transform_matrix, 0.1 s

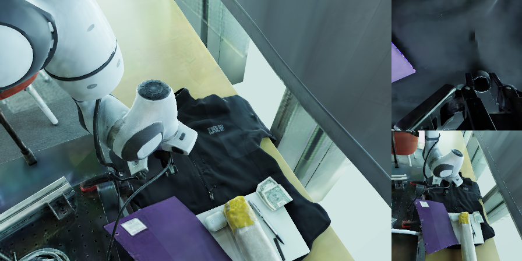R 485 162 30, 1 0 -100, -1 100 0, 27. Camera 388 -301 862, 22 55 -81, 93 -37 0
matrix: -1.000 -0.015 0.007 0.485 -0.015 1.000 0.000 0.162 -0.007 0.000 -1.000 0.030; gripper: 0.027

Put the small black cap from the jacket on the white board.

matrix: -1.000 -0.015 -0.005 0.500 -0.015 1.000 -0.002 0.139 0.005 -0.002 -1.000 0.082; gripper: 0.000
